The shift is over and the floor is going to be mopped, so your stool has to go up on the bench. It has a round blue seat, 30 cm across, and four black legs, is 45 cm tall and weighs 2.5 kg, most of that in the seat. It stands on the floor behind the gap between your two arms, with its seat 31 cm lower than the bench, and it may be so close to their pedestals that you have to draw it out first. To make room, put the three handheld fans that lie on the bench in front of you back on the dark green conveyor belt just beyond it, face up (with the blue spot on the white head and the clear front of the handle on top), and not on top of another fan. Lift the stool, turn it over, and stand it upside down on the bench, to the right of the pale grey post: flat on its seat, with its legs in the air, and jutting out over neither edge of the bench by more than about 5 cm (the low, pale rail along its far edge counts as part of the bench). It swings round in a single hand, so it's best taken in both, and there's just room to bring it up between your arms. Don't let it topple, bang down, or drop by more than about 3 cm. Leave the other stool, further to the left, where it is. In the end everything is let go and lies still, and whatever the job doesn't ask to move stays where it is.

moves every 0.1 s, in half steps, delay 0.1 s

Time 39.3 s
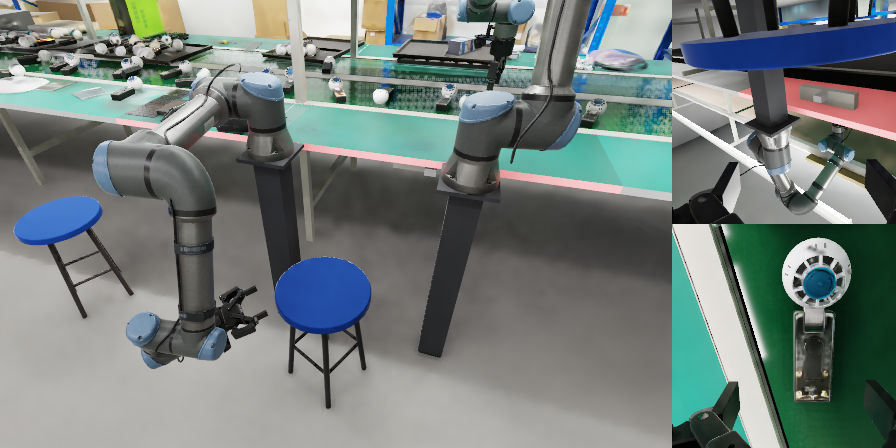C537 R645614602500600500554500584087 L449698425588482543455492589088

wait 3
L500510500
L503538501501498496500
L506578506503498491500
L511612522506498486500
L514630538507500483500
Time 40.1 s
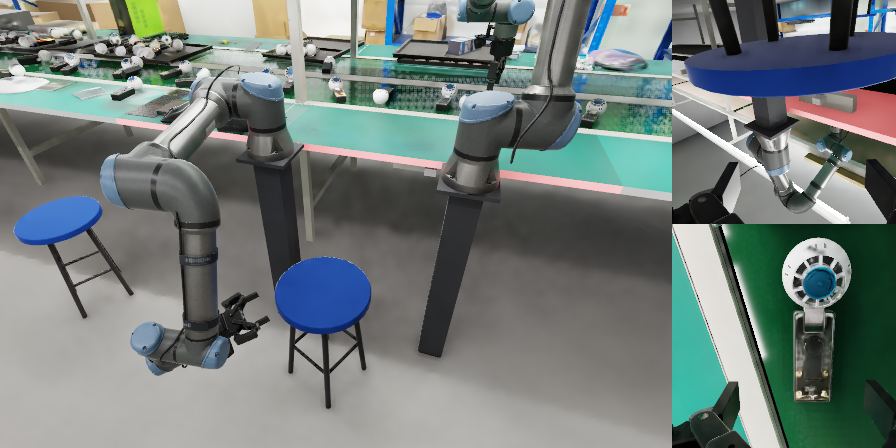C537 R645614602500600500554500584087 L450707425588479543454493589088

L518634555507500481500
L519628567507500481500
L519610574506500486500
L515584567505500488500
L511550549504500492500
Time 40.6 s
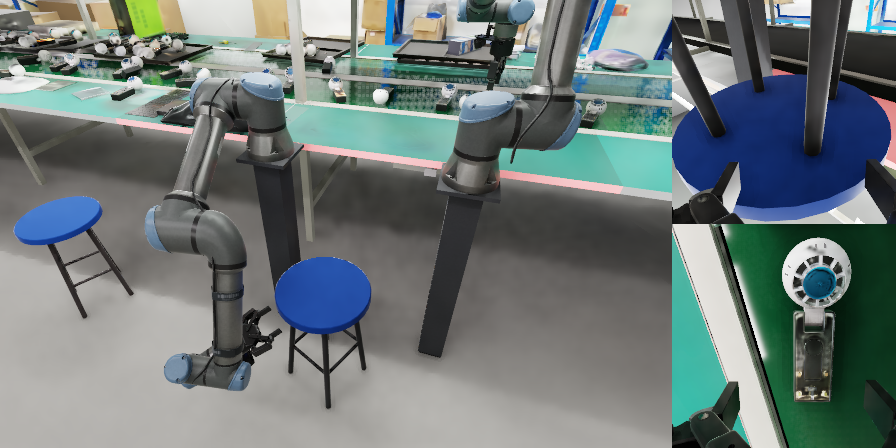C537 R645614602500600500554500584087 L454736439584465542454495589088

L505522523
L503506510
hold
L501502504
L501502504
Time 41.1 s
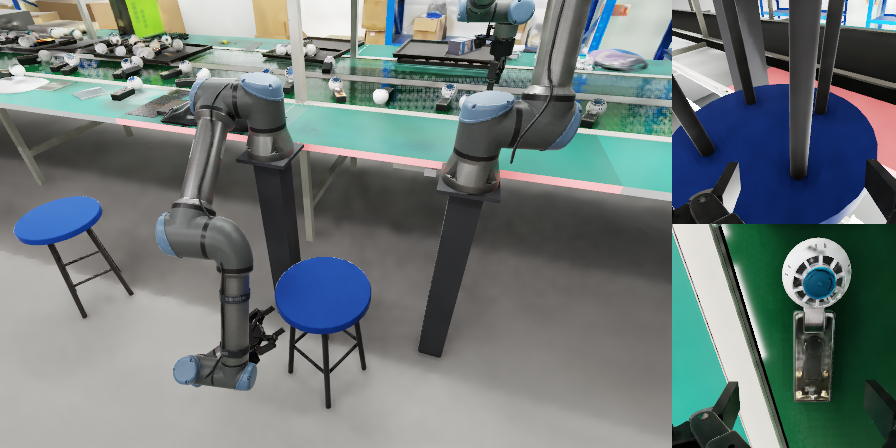C537 R645614602500600500554500584087 L454739442583463541454495589088

L501502504
hold
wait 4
R489500499500496500500
R459498496499486503500
R413498490495470504500
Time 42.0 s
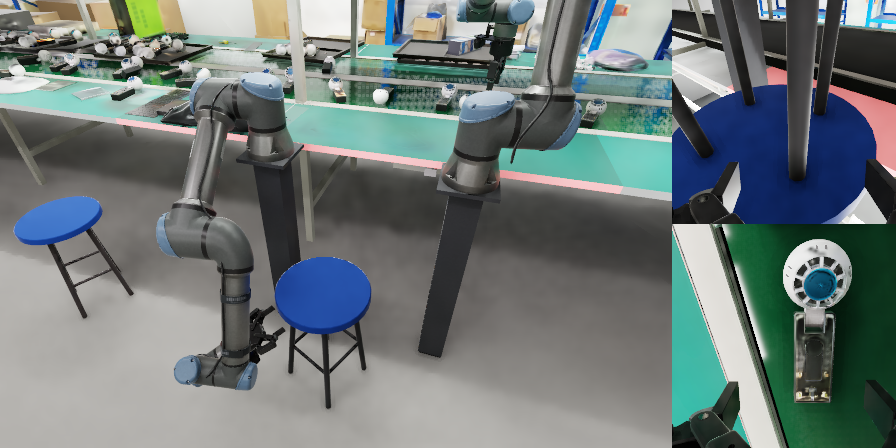C537 R644614602500600499553500585087 L454739442583463541454495588088

R367496479491454505500
R331496464489440506500
R305496442488428508500
R291496417486418509500
R289498391484408509500
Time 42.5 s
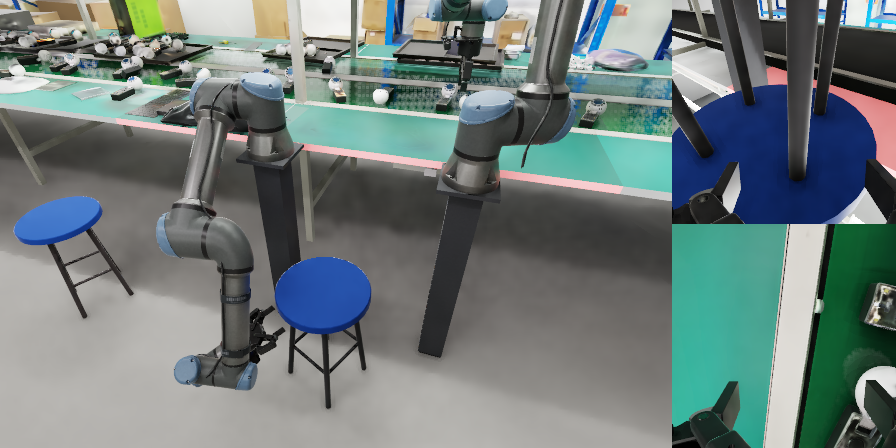C537 R605613592497599490506510599087 L454739442583463541454495588088

R296498366482402508500
R314502343480398509500
R337504325477396507500
R370506315477396507500
R400508311477398507500
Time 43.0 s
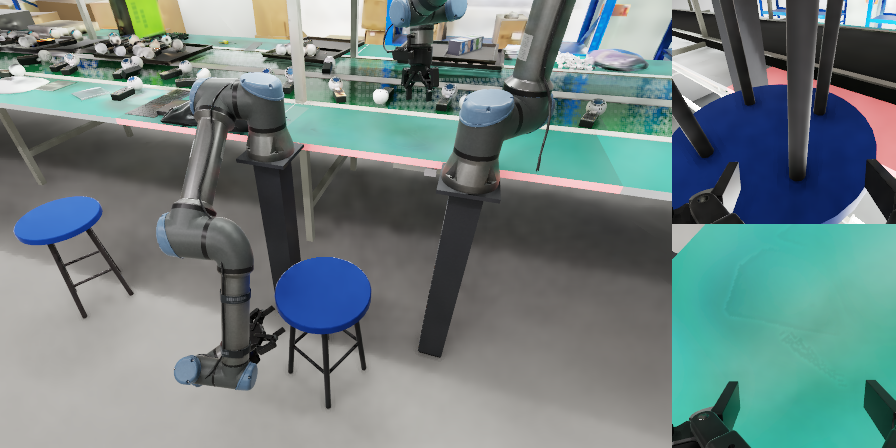C537 R564614556506596474432523570087 L454739442583463541454495588088

R434510318477402505500
R461512330476408503500
R485512347478414503500
R502512367480424502500
R514512391482434502500
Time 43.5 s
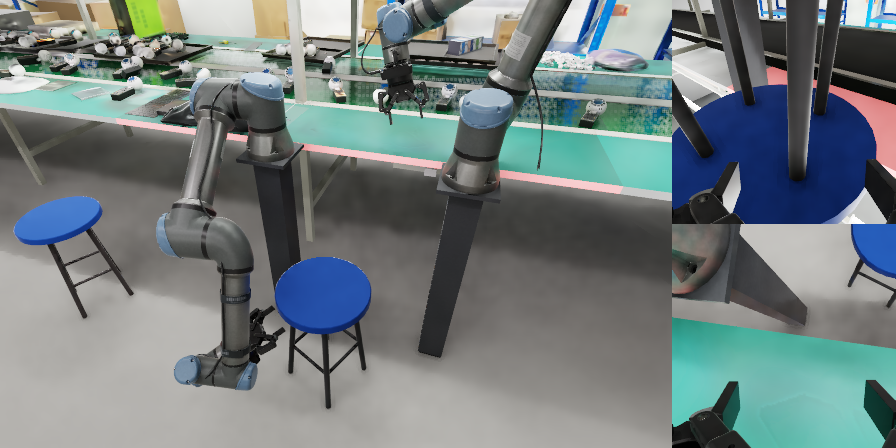C537 R555616522522592468404526509087 L454739442583463541454495588088

R517512415485448499500
R517510440487460500500
R512506465494476500500
R508502485496490501500
R503500497
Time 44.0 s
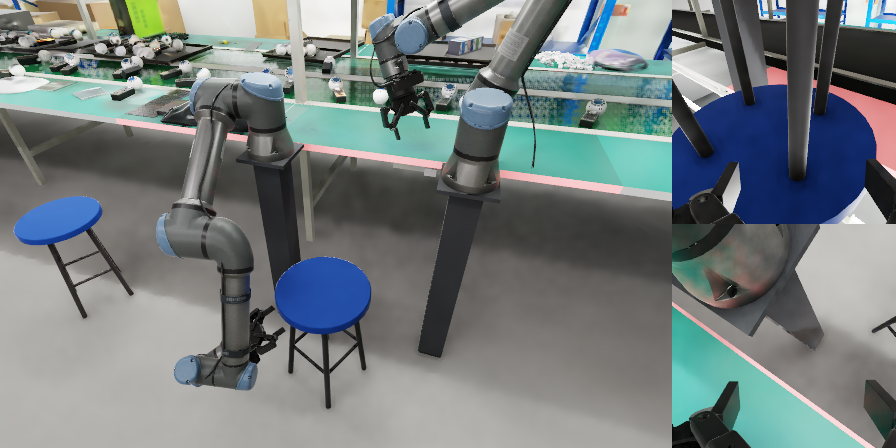C537 R557618506533589469407525473087 L454739442583463541454495588088

hold
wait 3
R497500499499498498500
R489502497499492496500
R473502496500482494500
R460504492499472490500
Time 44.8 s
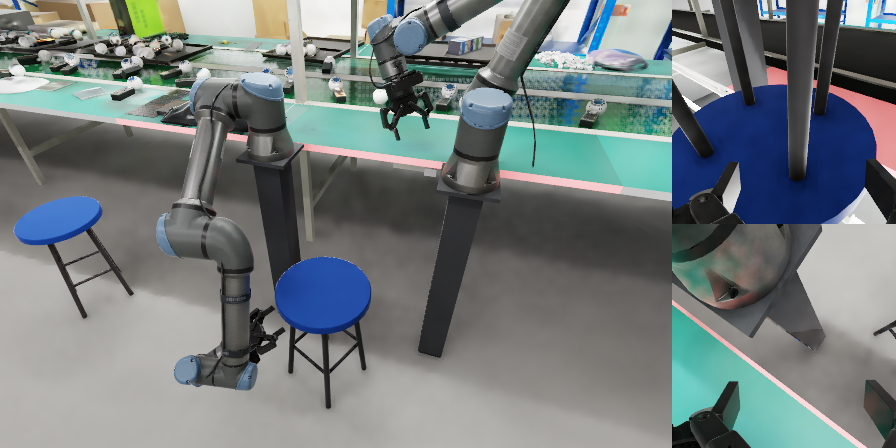C537 R556618506535588469408526471087 L454739442583463541454495588088

R445508486498462486500
R433514479497454484500
R419520469498446482500
R409528458499440477500
R403540440500434475500
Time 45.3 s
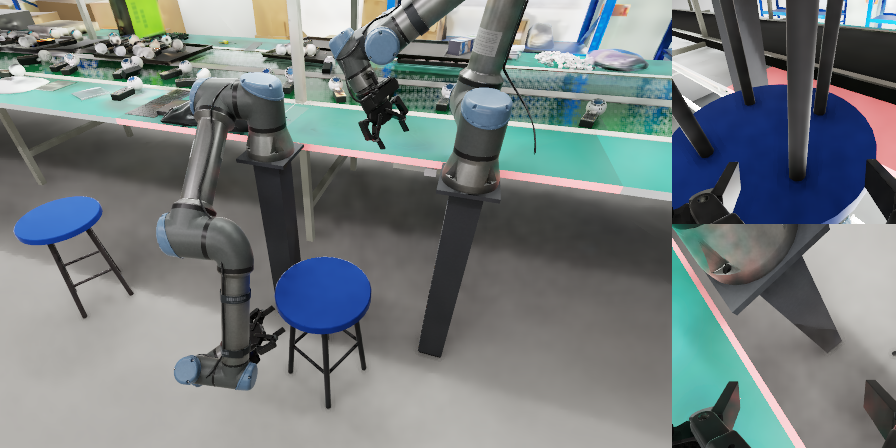C537 R540622500556582486430537438087 L454739442583463541454495588088

R400552425500430473500
R403566407501424470500
R408578389502420468500
R421594372504418467500
R439606360508416466500
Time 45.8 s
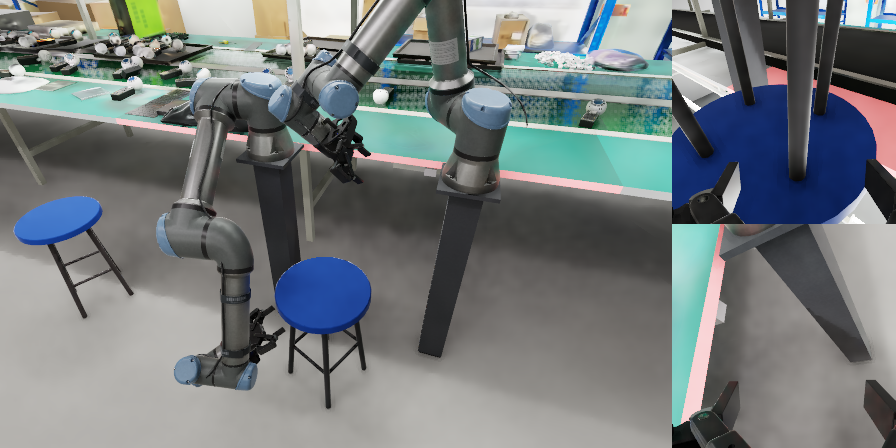C537 R520635481570568521480547414087 L454739442583463541454495588088

R457620352509416463500
R479630349514414464500
R501640353514416464500
R525646362518418465500
R544650373520420464500
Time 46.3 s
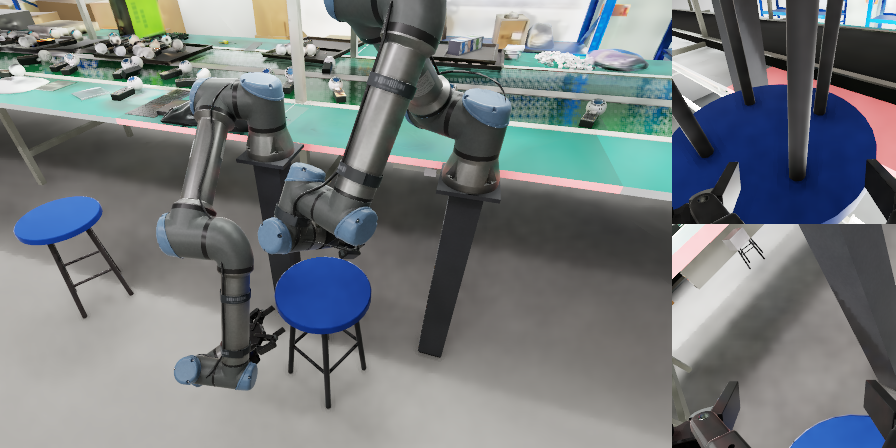C537 R513663448555545570550550429087 L454739442583463541454495588088

R558652391523422467500
R566648412524426469500
R571642433525432473500
R571634452526436475500
R568624470525442479500
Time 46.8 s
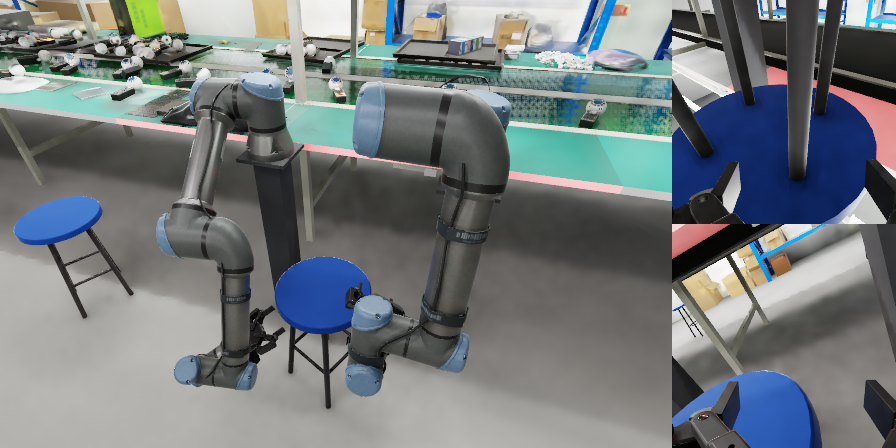C537 R529700425508518598591539486087 L454739442583463541454495588088

R560610485524448482500
R551596496522454484500
R539580504519462488500
R530564507516470491500
R521546506513478494500
